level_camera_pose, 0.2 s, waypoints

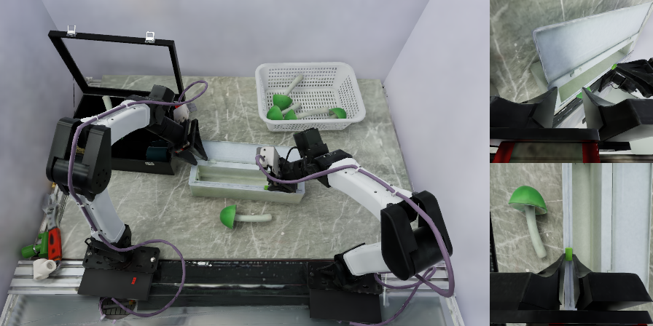R 94 839 407, -73 68 10, 9 -5 100, 12. L -117 837 496, 66 75 0, 75 -66 -5, 43. Camera 939, 2 87 50, 100 -2 0
R524710352427568510509495600012 L471709374566575500575434495043

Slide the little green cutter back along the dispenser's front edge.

R511708356423562515513492599000 L469712375563577502577437495044
